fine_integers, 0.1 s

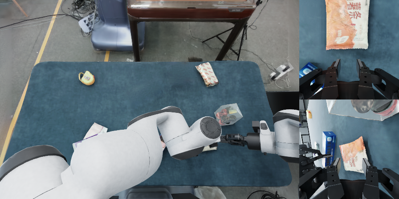R 358 -394 71, 19 79 -58, -14 -57 -81, 44. L 344 -224 62, -1 0 -100, -99 -13 1, 32. Camera 240 -35 874, 39 -2 -92, -3 -100 0
35806,-39358,7082,-21814,2657,-1293,4383,34375,-22446,6169,23541,-20709,-112,3206

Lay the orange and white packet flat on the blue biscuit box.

35956,-39652,6964,-21751,2671,-1359,4392,34369,-23082,5752,23510,-20676,-60,3178
